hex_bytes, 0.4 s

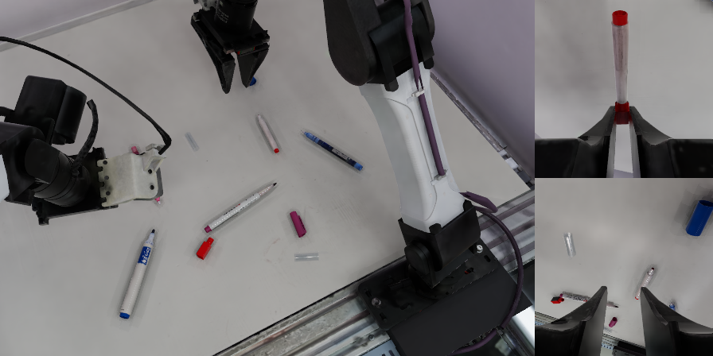R -57 632 558, -24 97 -8, 79 24 56, 34. L -282 631 330, 2 95 30, 16 29 -94, 12. Camera 718, 0 86 50, 100 0 0

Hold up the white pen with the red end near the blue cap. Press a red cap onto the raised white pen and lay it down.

9D19A58D76437B38859C76D873985E69275E64AFFF
